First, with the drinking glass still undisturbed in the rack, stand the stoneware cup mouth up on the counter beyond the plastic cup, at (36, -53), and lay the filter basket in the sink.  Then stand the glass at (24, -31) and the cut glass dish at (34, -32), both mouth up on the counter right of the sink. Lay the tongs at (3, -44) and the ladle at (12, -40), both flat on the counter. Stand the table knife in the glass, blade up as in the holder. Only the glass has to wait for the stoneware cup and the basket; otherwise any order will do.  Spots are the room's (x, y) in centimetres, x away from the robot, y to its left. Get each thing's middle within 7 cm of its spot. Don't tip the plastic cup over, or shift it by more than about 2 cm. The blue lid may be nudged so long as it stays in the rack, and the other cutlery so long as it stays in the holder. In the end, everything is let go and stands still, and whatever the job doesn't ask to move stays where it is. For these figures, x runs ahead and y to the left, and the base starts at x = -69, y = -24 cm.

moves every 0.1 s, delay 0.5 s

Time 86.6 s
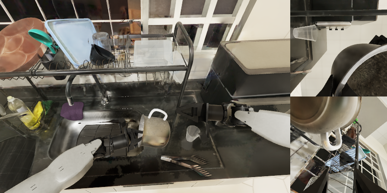C548 R533614333403513518479421442035e665583253 L507650328594509532510400499009e388624228 E500549

R515497493485510497500 L501505508505500516492
R513498494485510498500 L501505514506503516492
R512499495485510498500 L504506515506506515492
R508501497486511501500 L506509515505507515492
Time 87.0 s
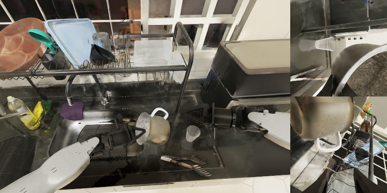C548 R538614331407524528468411467035e669577246 L504651331585531542536407496009e386621228 E500549

R505501499487513503500 L505512517505507516492
R504504499486513503500 L504511517505507516492
R503505497486512504500 L505510517505507516492e516505523
R504507498486513504500 L505509517506507516492e516504524
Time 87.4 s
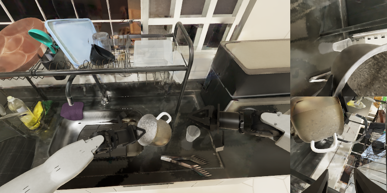C548 R544617327413535533461408495035e672573240 L504655333577548542557418490009e386621232 E500549

R504509497486513504500 L506512516505508516492
R503507497486513504500 L506512515505508516492
R502508497486513504500 L504511518505507516492
R503508498486513504500e499505497 L504509519506507516492
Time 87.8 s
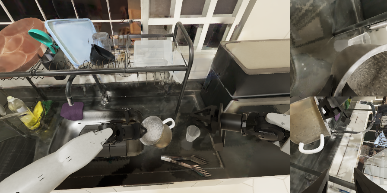C548 R546617328418539541466408520035e673572238 L505661338568563537573435478009e391622242 E500549

R503508497485513504500 L505510518505507516492e510486535
R503510496484514505500 L505509517505506514492e507482535
R502511495485513504500 L502507519505506515492e507481534
R500504498492507502500 L498500518505503510492
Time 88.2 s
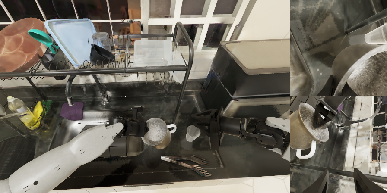C548 R548621328424544548478413544035e673572237 L507668343555576534582456465009e396624251 E500549

R499503498492507502500 L499495515504501505492
R501505499488511504500 L500500508502501504492e500485516
R502506498486512504500 L499505504501501504492e497482516
R501506498488511504500 L498498506
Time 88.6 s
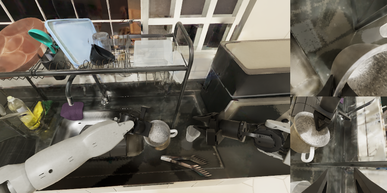C548 R550625327431550552493424565035e673573236 L509674346543585532585474454009e400621261 E500549

R500502499492508502500 L495492512503498500492
R500503498492507502500 L495495509502498501492
R501503499490509503500 L496500503e495484510
R501503499492508502500 L497501502e494481512
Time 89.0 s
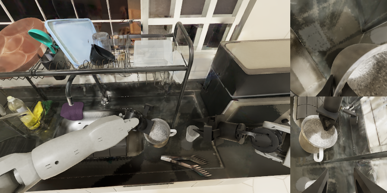C548 R551628326436556552506436576035e673574237 L510675349537587533585483450009e401617268 E500549

R500502499494505502500 L496495507
R500501499495505502500 L496493510
R501500500497503501500 L498500501
L500505494e497490505
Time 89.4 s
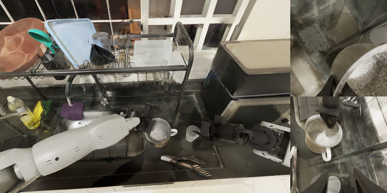C548 R551631326440561552518448583035e672575237 L510674350537587534585484449009e401614271 E500549

R500498500 L501502496e497491505
R500498501 L500496501
R500498501 L500493505
R499498500 L500498501
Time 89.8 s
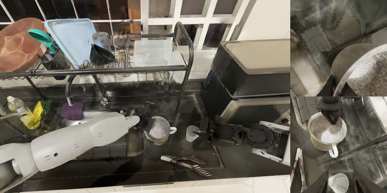C548 R552632326442564551526456586035e672576238 L509672352536586536585485450009e400611273 E500549

R499498500 L500501498
L500501497
hold
hold
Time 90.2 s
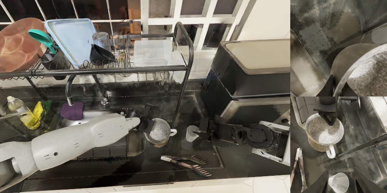C548 R552632326443564551527456586035e672576238 L509674350536587534585484450009e399610274 E500549

L501498500
hold
hold
hold
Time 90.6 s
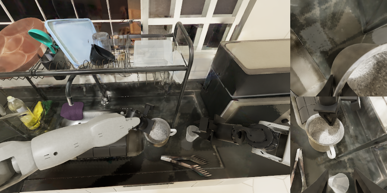C548 R551632326442564551527456586035e672576238 L509674351536587534585485450009e399609274 E500549

hold
L500502500
L500506500498501501492
L500511501497501502492
L500511502497500503492e505492510
L502509501e504490512
L502502504499501501492
L501500507
L500503504
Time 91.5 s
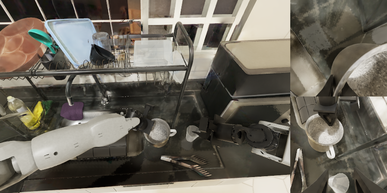C548 R551632326442564551527456586035e672576238 L509676350536587533585484450009e399609275 E500549

L500507500
L501505499e501490508
L501504499e501488509
L500500500 B500500500
